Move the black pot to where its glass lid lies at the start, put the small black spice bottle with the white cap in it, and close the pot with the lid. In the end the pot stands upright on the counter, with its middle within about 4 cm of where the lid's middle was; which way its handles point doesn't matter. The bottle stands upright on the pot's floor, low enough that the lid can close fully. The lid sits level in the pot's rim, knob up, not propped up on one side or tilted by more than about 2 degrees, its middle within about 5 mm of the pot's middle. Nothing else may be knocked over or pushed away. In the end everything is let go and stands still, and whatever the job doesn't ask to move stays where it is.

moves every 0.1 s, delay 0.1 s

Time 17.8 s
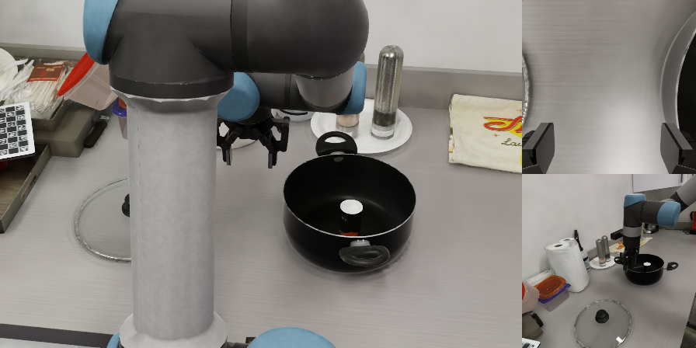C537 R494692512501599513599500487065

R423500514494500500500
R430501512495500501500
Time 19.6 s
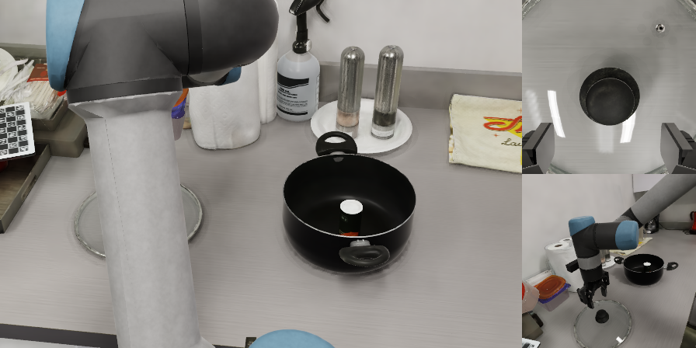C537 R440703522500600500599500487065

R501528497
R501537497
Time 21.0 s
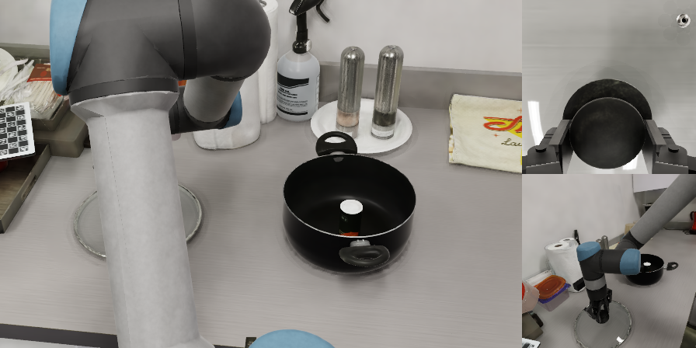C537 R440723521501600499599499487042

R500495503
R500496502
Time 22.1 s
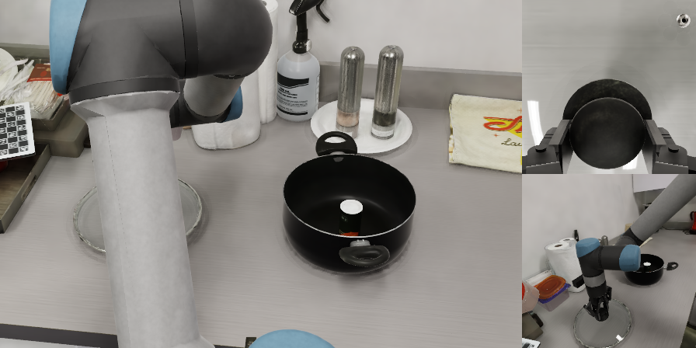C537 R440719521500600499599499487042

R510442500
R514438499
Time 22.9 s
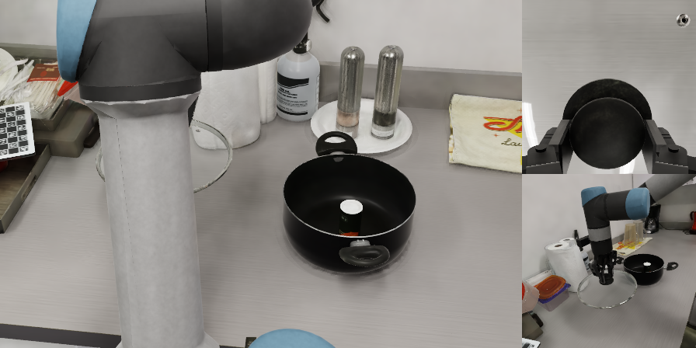C537 R458684519500600500599500487042

R568494491
R571498490
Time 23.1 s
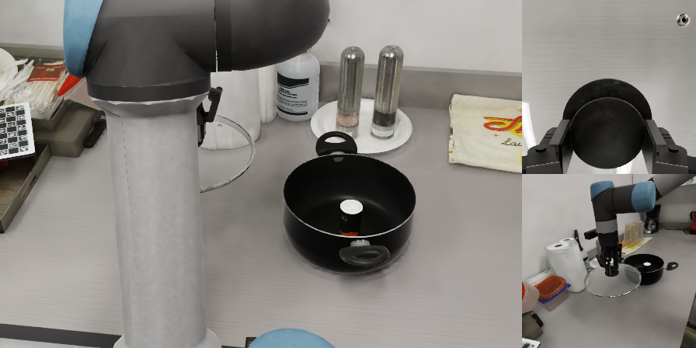C537 R469681518500600500599500487042

R574502490
R574501491
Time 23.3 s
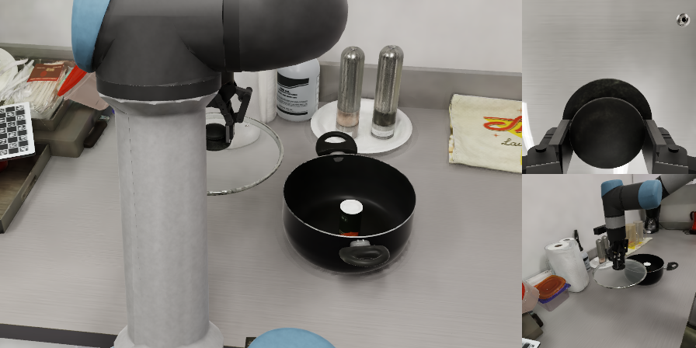C537 R482681516500600500599500487042

R574502491
R573501491
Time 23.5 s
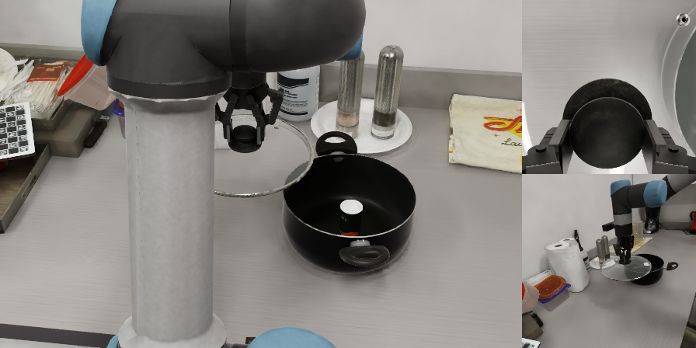C537 R495681515500600500599500487042

R570502491
R567501491
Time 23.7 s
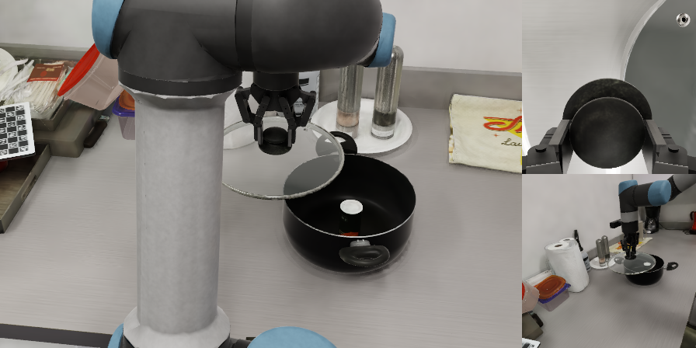C537 R505681514500600500599500487042

R558502492
R552502493
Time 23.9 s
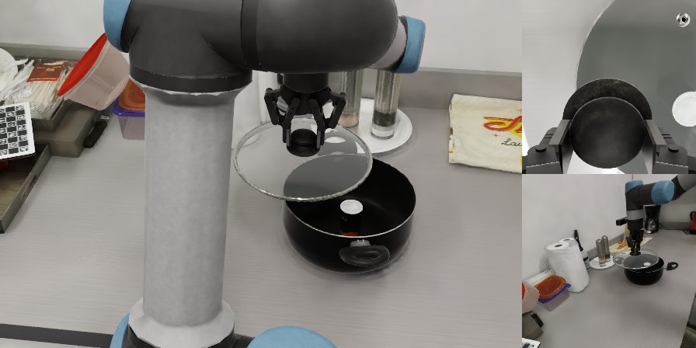C537 R520681512500600500599500487042

R545507494
R543512494
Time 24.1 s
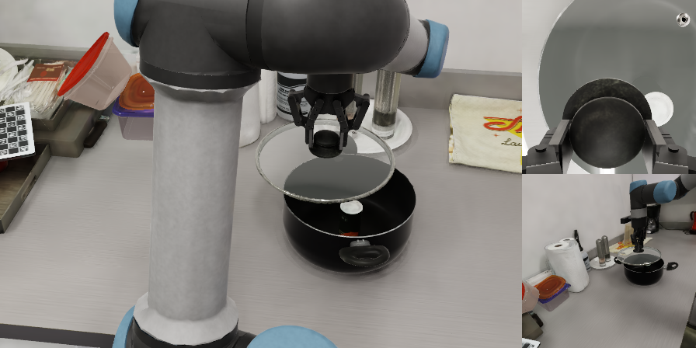C537 R529681511500600500599500487042

R529514496
R516514497
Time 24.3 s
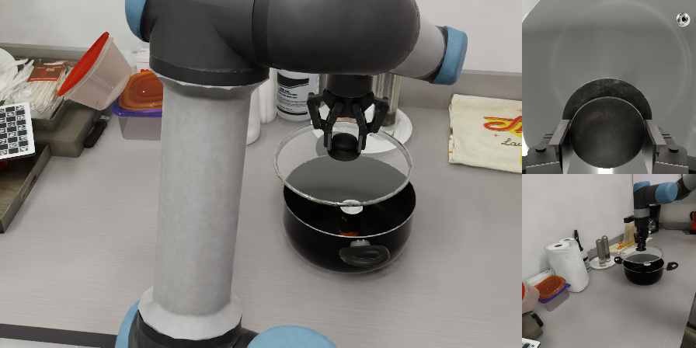C537 R536682510501600500599499487042

R504510498
R502508498
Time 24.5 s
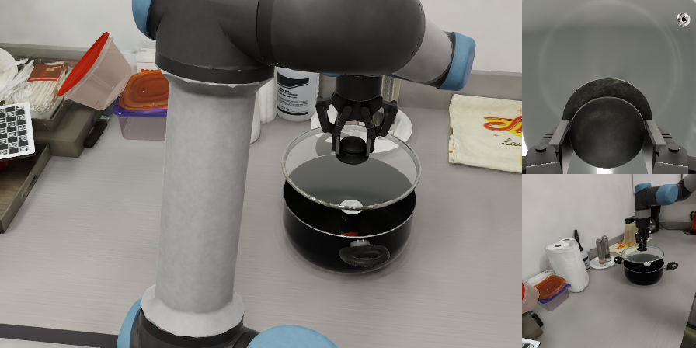C537 R539684510501600500599499487042

R500505499
R500505499
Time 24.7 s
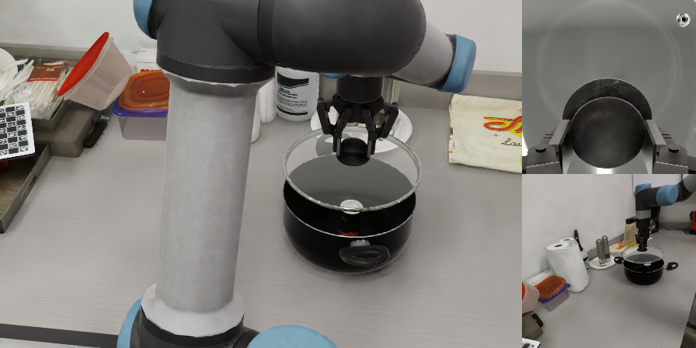C537 R539684510501600500599499487042

R500503499
R500502500
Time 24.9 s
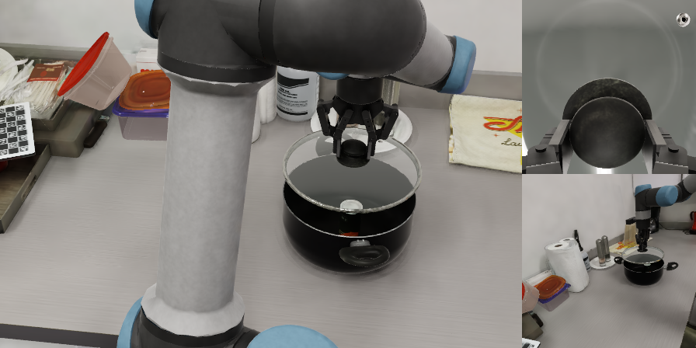C537 R539685509500600500599500487042

hold
hold
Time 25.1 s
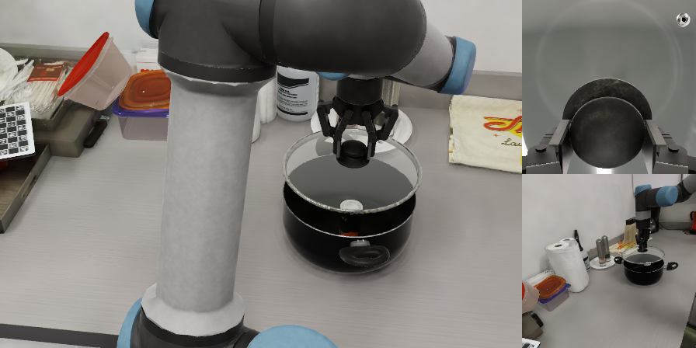C537 R539685509500600500599500487042

hold
R499508496498500501490
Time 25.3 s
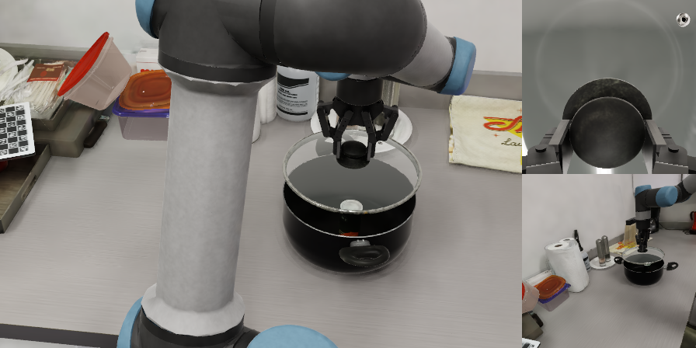C537 R539685509500600500599500487042

R499517493496500501490
R499522494496500501490
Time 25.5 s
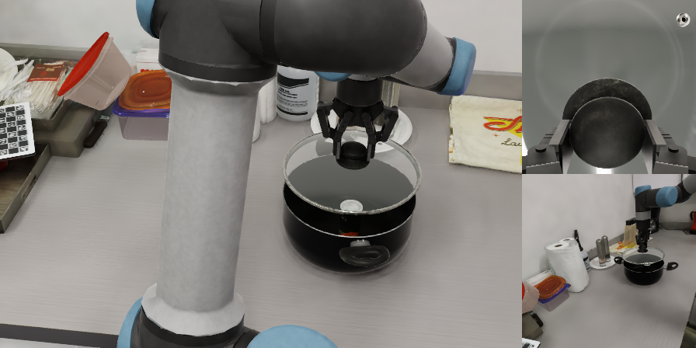C537 R539687509500600498599500487042

R500521499497500500490
R500516503
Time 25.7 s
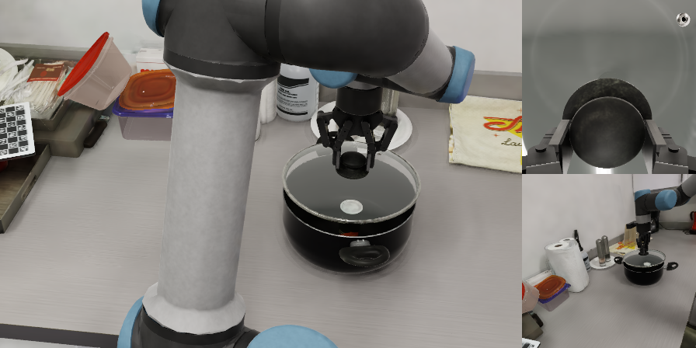C537 R539691508499600496599500487042

R499513505
R499508505
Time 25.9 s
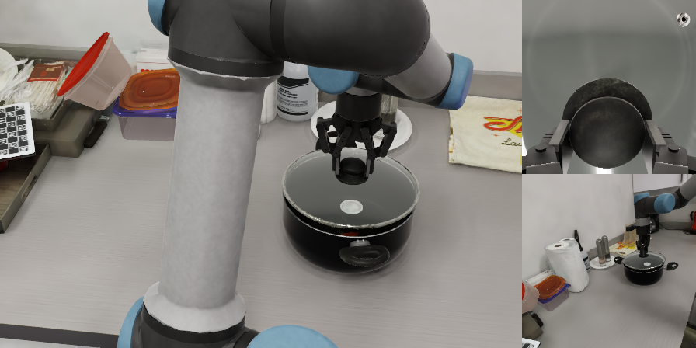C537 R539693508500600495599500487042

R499507505
R500505504
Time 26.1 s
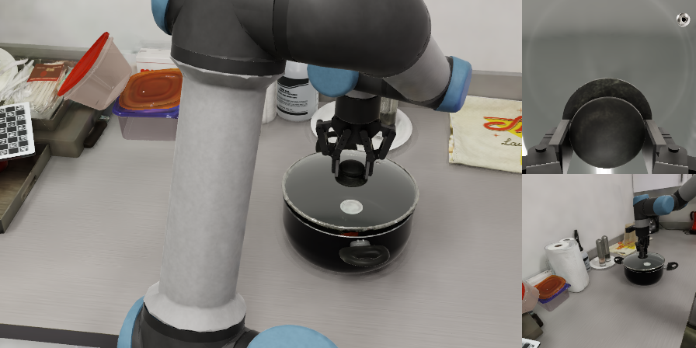C537 R539695509499600495599500487042

R500505503
R500504502
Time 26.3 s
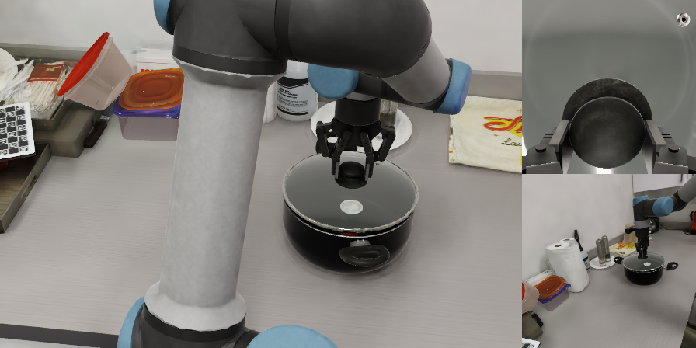C537 R539696509499600495599500487042

R499504502
R499503501
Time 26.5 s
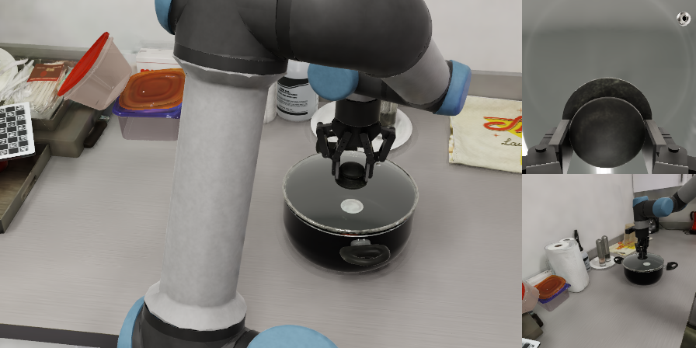C537 R539697510500600495599500487042

R499502501
R499501500500499500540
